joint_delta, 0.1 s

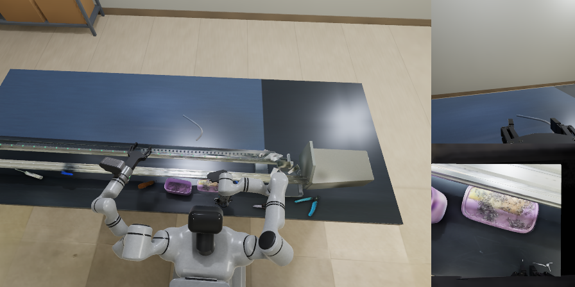R joints 68 97 -133 -99 -111 -94 251, 243 -63 25, 0 0 -100, 26 -97 0, 10. L joints -3 -111 38 120 109 78 -154, 427 337 269, 93 -23 -27, -24 -97 2, 66. Camera -95 -34 1325, 47 2 -88, 5 -100 0

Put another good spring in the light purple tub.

R489510487512485516492500
